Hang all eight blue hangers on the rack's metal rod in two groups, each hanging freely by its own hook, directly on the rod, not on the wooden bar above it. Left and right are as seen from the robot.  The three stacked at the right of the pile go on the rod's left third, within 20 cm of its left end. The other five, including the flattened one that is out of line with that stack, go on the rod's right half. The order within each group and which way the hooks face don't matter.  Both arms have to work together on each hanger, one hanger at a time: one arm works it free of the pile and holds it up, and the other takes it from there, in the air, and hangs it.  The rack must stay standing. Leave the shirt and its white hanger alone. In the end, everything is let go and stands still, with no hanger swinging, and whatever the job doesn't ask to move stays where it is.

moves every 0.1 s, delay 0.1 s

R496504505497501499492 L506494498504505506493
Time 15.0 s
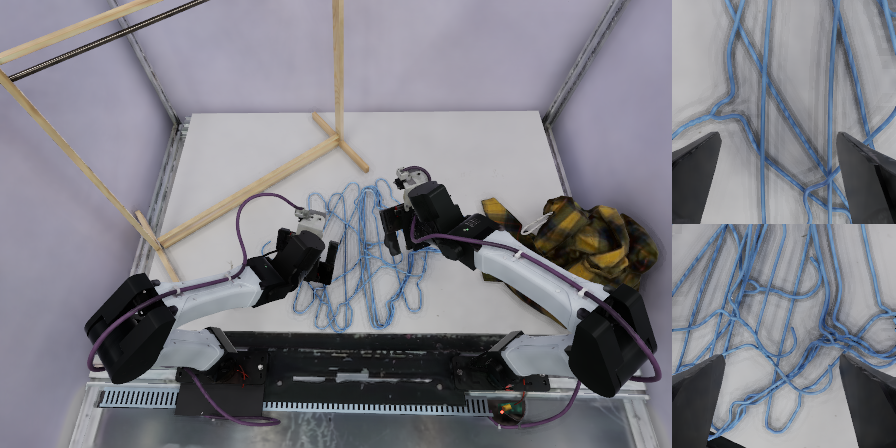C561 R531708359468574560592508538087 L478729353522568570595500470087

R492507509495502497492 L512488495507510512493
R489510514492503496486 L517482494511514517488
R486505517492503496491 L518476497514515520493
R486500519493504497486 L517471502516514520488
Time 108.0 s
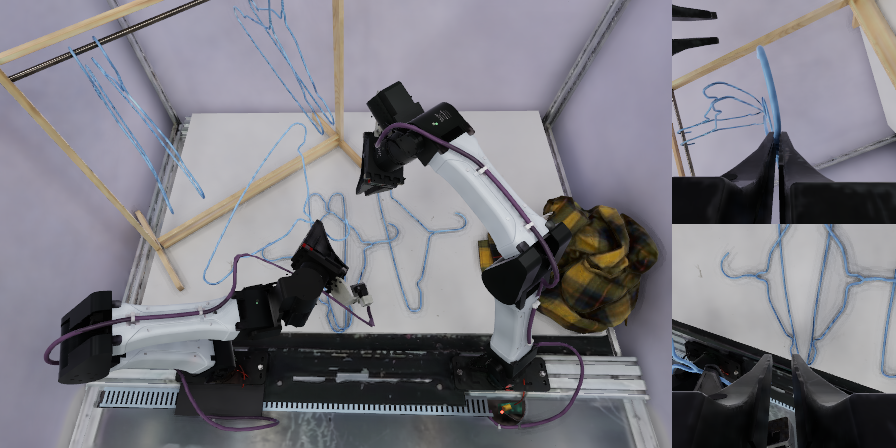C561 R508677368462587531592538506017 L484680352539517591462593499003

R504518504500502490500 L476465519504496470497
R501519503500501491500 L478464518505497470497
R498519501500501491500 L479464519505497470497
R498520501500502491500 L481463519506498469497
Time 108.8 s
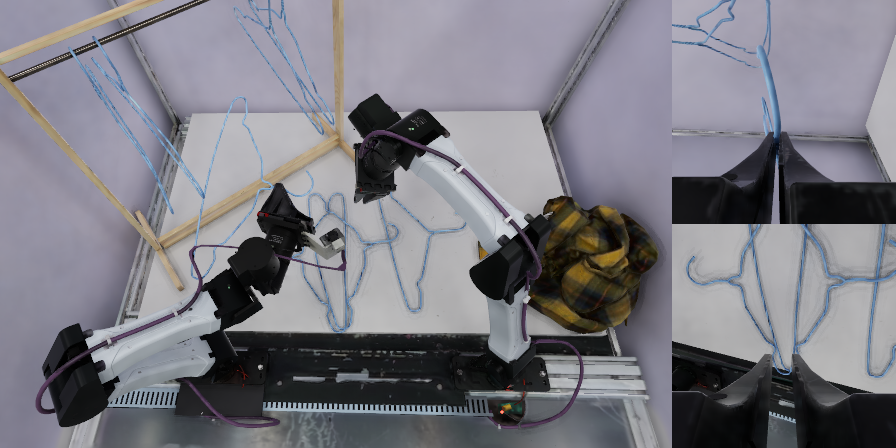C561 R506686369474592530596526505017 L467663365527493596509599504003

R501524502499504490500 L476447516511499465497
R502524501500504490500 L476448515511499465497
R501525500500504491500 L476450515511500466497
R501527499500504491500 L477452516511500466497
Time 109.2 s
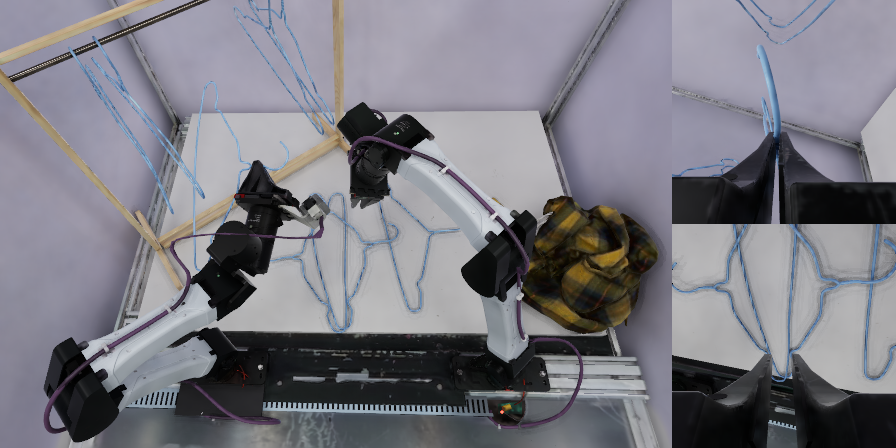C561 R505692369481594530598519503017 L457651371516480597535593513003

R500532500500504491500 L477453518511500467497
R498535502501504491500 L479456519511501468497
R497538503502504492500 L479457520511501468497
R496538504503504493500 L478456520511501468497
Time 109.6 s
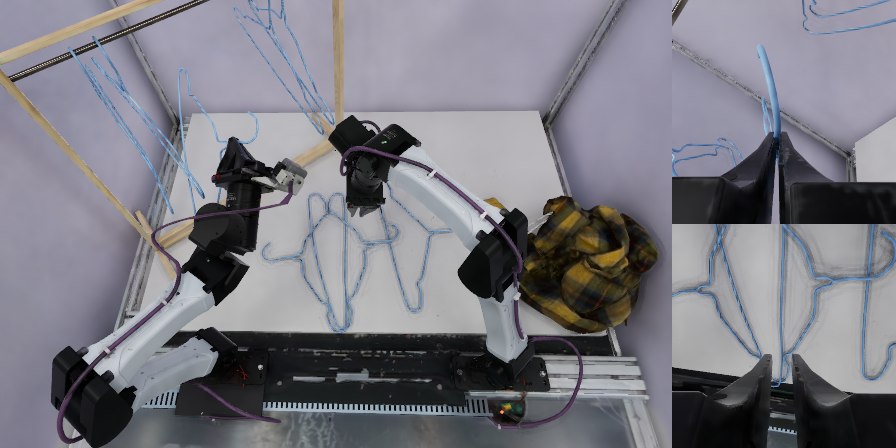C561 R504700368487595528599513501017 L448640376504470595557579523003

R495538506504504494500 L477456519512501469497
R495538508505504494500 L476457519512501469497
R494538509505504494500 L475459516511501471497
R494539509505503494500 L474461515511501472497
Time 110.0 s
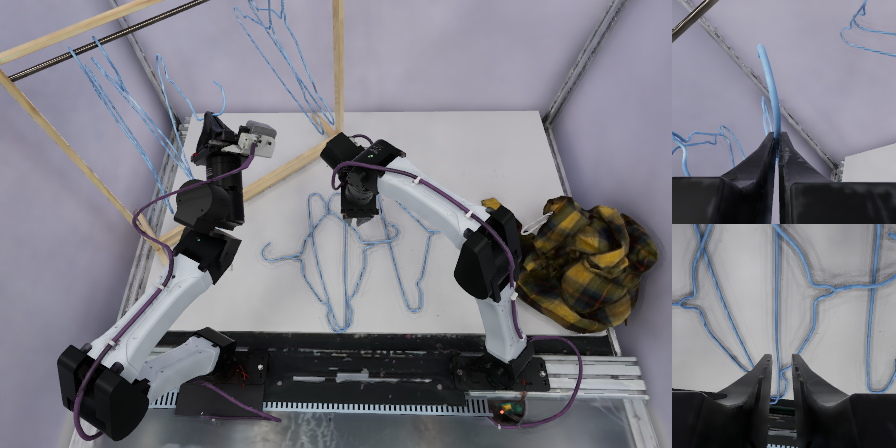C561 R503710368492595529600508500017 L438629382489463592574559532003

R494538509505503495500 L472463512510502474497
R495536508505503495500 L473468511508502476497
R497527507505503496500 L483479511505504482497
R497523506505502496500 L488484510504505485497
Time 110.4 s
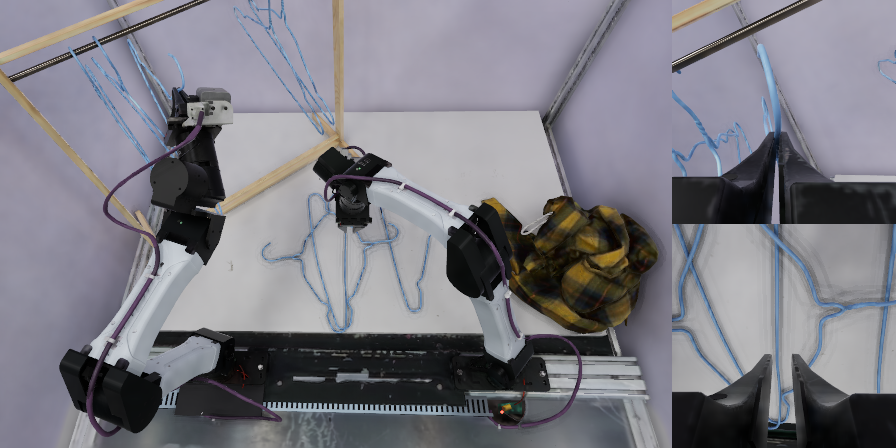C561 R501718369495595530600505499017 L429619383478458588583539540003

R498520505505502496500 L490489510502505488497
R499520505504502496500 L489489510502504489497
R500521503503502495500 L490488509502504490497
R502520503502502495500 L493489508502504492497
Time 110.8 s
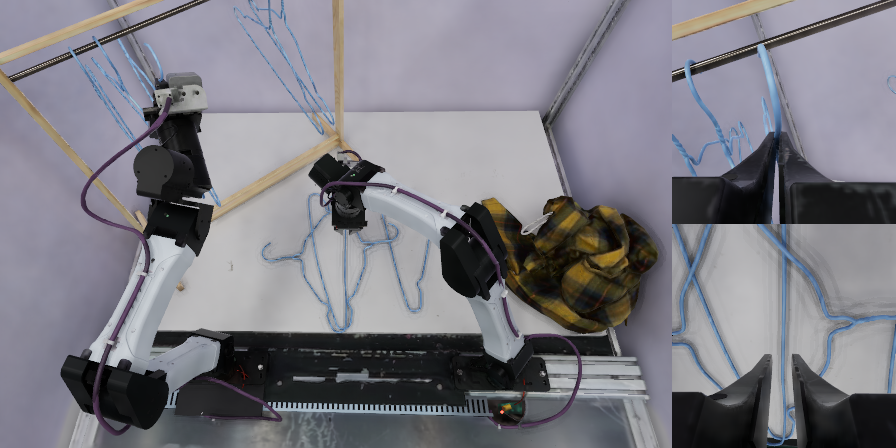C561 R498723370496594533600505499017 L423614384472458586587528541003

R503517502502502495500 L495491509502504493497
R503515502502502496500 L497492508501504494497
R503514501502502496500 L497492508502504494497
R503514501502502496500 L497492508502504494497
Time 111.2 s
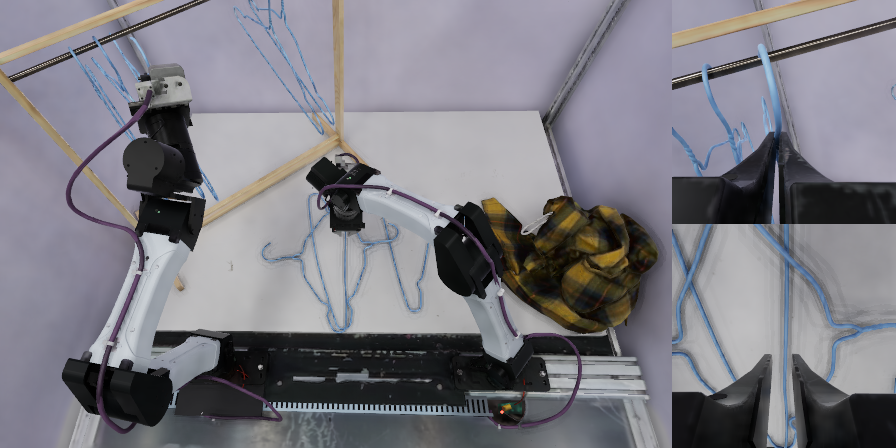C561 R498725370497594533600504499017 L420612384470459586588523542003

R504514500502502496500 L499494507502503496497
R505514500502501495500 L500494508501503496497
R505513500502501495500 L500494507501503497497
R505511501502501496500 L500494507501503497497
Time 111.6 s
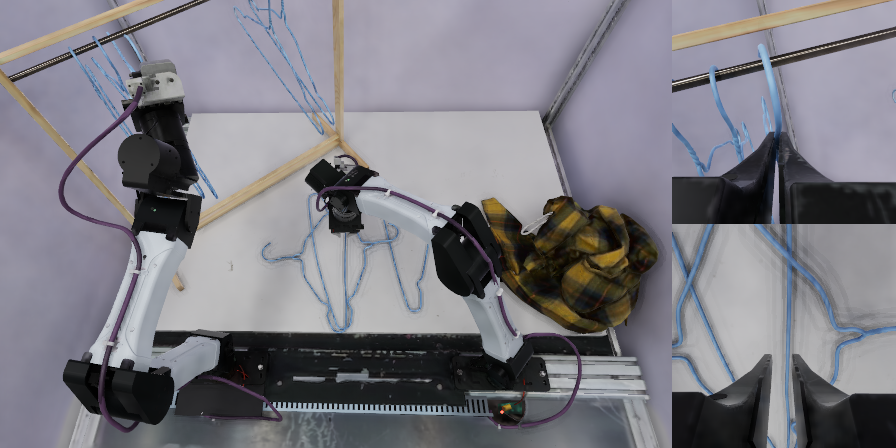C561 R497727370497594534600503499017 L419612385469460586589521542003

R506510501502501496500 L501495506502503497497
R506509501502502496500 L503496506501503498497
R506509500501502496500 L503495506502503498497
R506508500501502496500 L503495506501503498497
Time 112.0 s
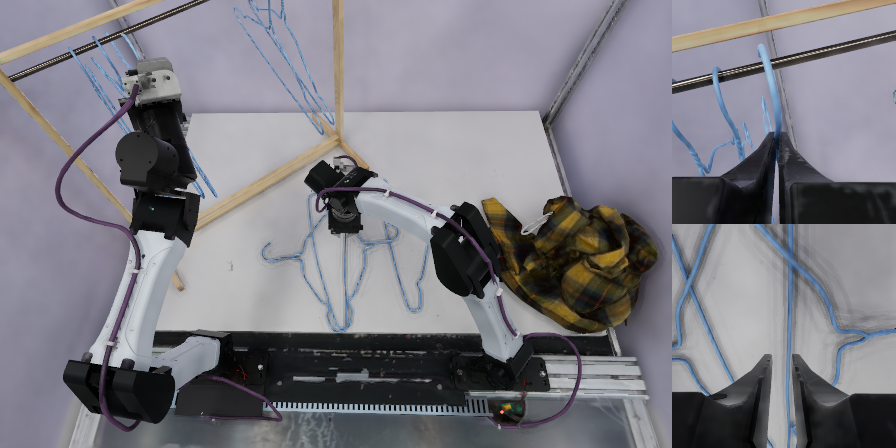C561 R497727371498594534600503499017 L418611385469460586589520542003

R505508500501501496500 L503496505501503499497
R504506499501501497500 L502497503
R502503500
hold
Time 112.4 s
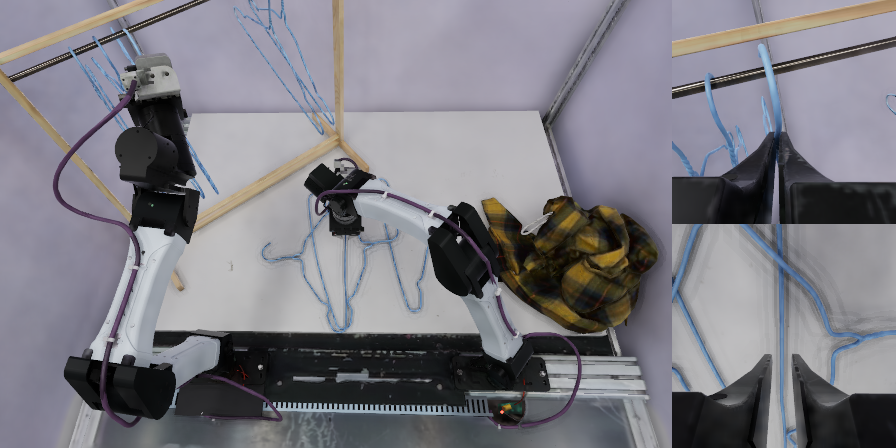C561 R499729370502594535600499498017 L419610386471459587590519539003

hold
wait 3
L496501505
L494502509501500499497
L492502512
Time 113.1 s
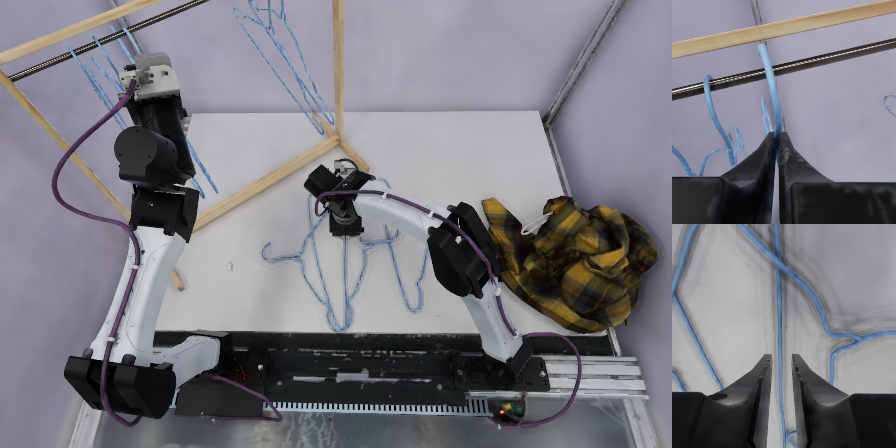C561 R499729370502593535600499497017 L418610387470460587590519540003

L494502511
L495498509502502499497
L496494506504502499497
L496494505504501499497
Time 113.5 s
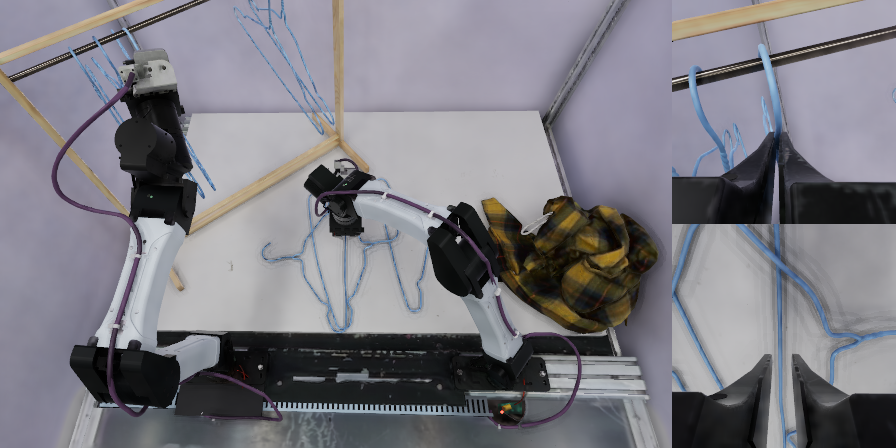C561 R499729370502593535600499497017 L416613391470462587590519539003

L497497506504501499497
R499506503 L497499507502501498497
R499514506 L496499506501501497497
R499514505 L497497503
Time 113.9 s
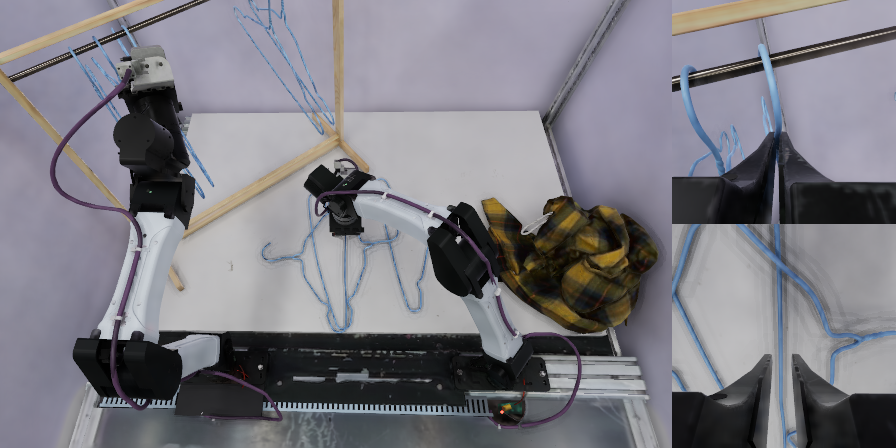C561 R498730371501593536600500497017 L414614394470462588590518539003

R500518506 L498499501498501496497
R502519505 L499502501495500495497
R503516504 L500503501495500495497
R505516504 L500505501493500494497
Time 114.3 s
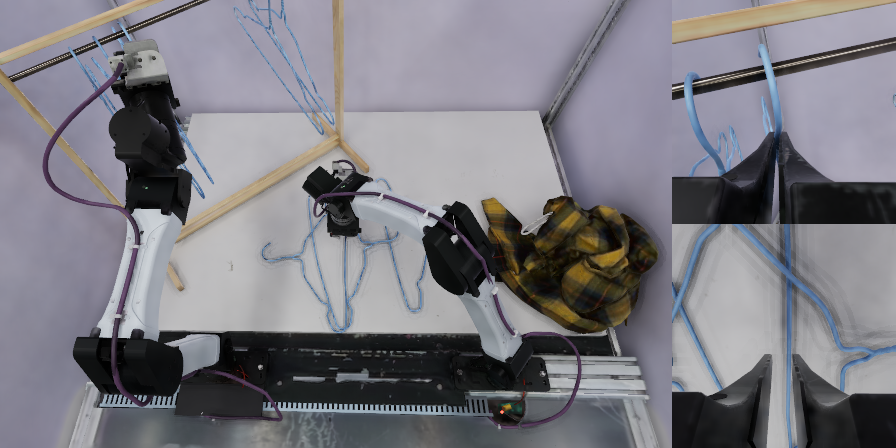C561 R497733372500593537600501497017 L414612394469464588591516538003

R505515504 L499509501491499493497
R505512503 L499508501492499494497
R505513503 L499508500492499494497
R506514503 L500510499491499494497
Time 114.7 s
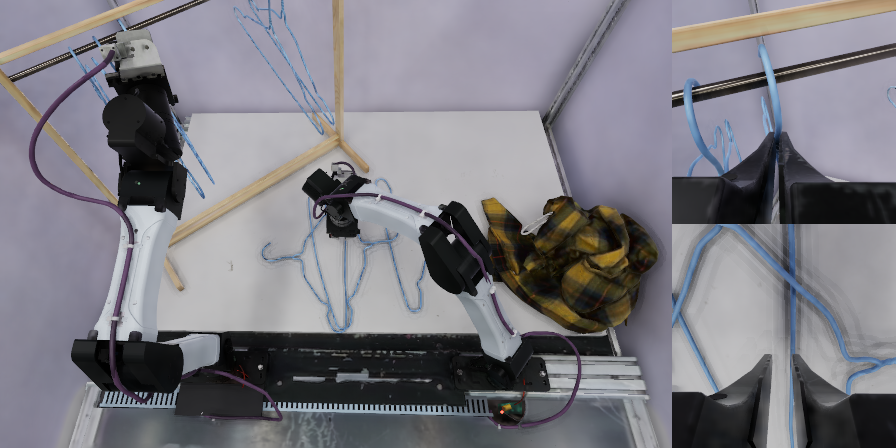C561 R496735373500593537600501497017 L414612394469471591592514536003

R506513503 L500509499492498494497
R507515503 L500508499493498494497
R506515503 L500509499493498494497
R506513502 L499509499495498495497
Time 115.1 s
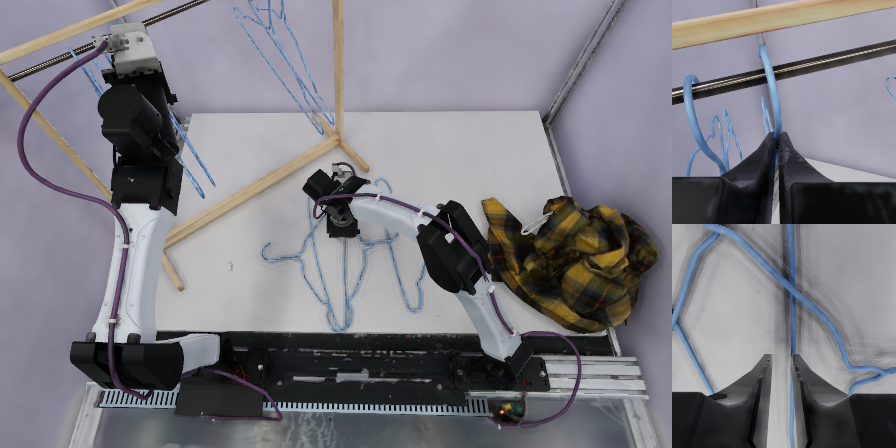C561 R496737374500593537600501497017 L414613394468479592593512535003

R506511501 L500507499496498497497
R506509500 L500506499498498498497
R506508500 L500503499
R507507500
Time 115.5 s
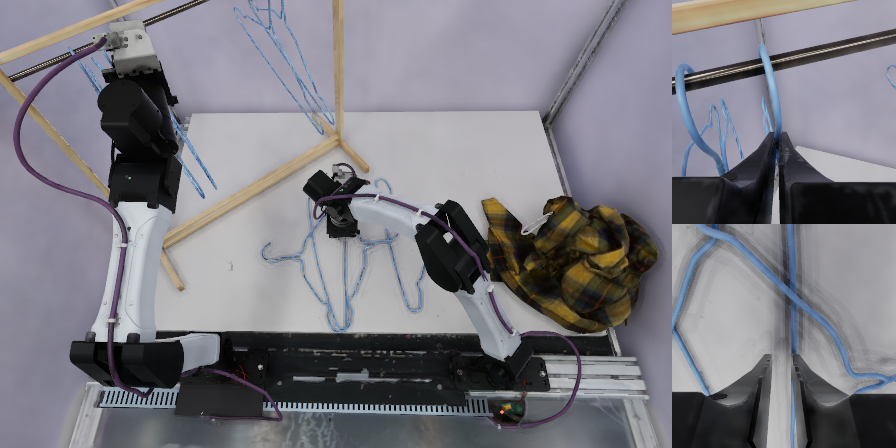C561 R496738374500593537600501497017 L414615394467483593593512535003

R506507499
R504505499
R501502499
R499500499
